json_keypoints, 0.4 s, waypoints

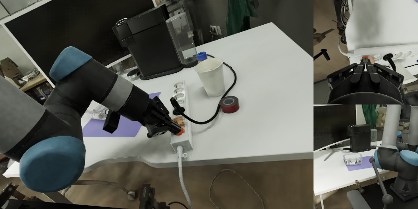R 371 -275 60, 20 -43 -88, 98 16 14, 1. Camera 40 -443 361, 76 42 -50, 24 -89 -39
{"arm": {"points": [347.2, -222.7, 165.7, 360.2, -276.3, 58.5, 381.1, -272.9, 61.5]}}

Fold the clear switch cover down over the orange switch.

{"arm": {"points": [366.0, -205.1, 203.1, 366.1, -260.7, 96.3, 385.9, -257.5, 96.5]}}
